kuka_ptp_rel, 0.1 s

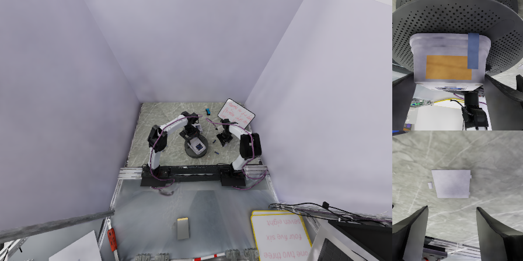R joints 10 97 58 -50 0 -26, 252 -275 42, 2 1 -100, 58 -81 0, 59. L joints -40 117 100 -76 12 -83, 242 9 120, -16 -13 -98, 67 -74 -1, 84. Camera -160 12 972, 50 -3 -87, 1 -100 3

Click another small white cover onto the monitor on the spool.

R: PTP_REL {A1 -0.01, A2 0.01, A3 -0.02, A4 0.06, A5 0.00, A6 -0.03}
R: GRIP(60.4)
L: PTP_REL {A1 -0.02, A2 0.07, A3 0.10, A4 -0.12, A5 0.00, A6 -0.03}
L: GRIP(42.8)
